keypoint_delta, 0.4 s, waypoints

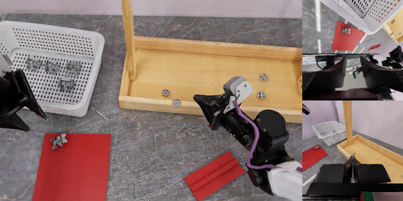R 117 681 373, -65 1 76, 76 0 65, 0. L -277 663 307, 31 95 7, 82 -30 48, 45. Camera 841, 0 88 47, 100 0 0

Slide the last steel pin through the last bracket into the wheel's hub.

R500500500503500503497500497 L510495506459517516485498468
